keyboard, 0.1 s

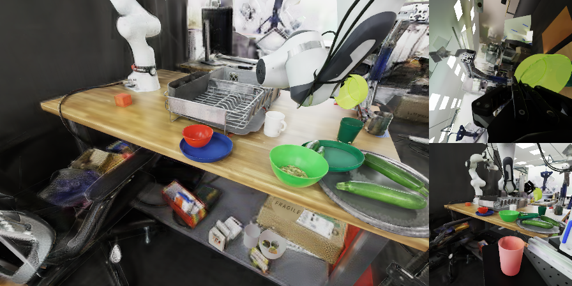R 453 164 699, 94 7 32, 0 97 -23, 4. Camera 412, 2 53 84, 100 -3 0

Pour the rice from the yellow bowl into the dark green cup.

> a17 s5 k1 j6 x4
